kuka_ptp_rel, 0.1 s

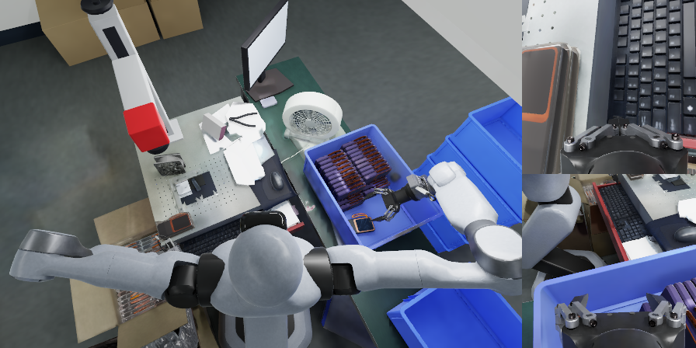R joints -51 -30 -12 96 62 34 -82, 245 -409 190, -6 66 -75, 100 9 0, 85. L joints 83 21 25 -132 -34 7 -28, 213 358 -52, 45 -12 -88, -83 -42 -37, 0. Camera -107 8 1214, 46 -2 -89, -6 -100 -1

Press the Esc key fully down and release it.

R: GRIP(85.9)
L: PTP_REL {A1 0.00, A2 0.28, A3 0.15, A4 -0.15, A5 -0.01, A6 -0.17, A7 -0.16}
